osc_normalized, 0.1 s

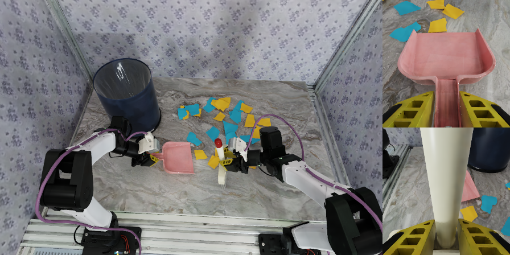R 254 -72 136, 11 91 -39, 99 -12 1, 23. L 284 181 68, 10 -73 -67, -99 -15 2, 25. Camera -105 16 884, 55 3 -84, 5 -100 -1

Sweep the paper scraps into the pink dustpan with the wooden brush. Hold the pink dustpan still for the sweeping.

[0.003, -0.007, 0.001, -0.003, 0.005, 0.024, 1.00, 0.000, 0.000, -0.028, 0.000, 0.000, 0.000, 1.00]
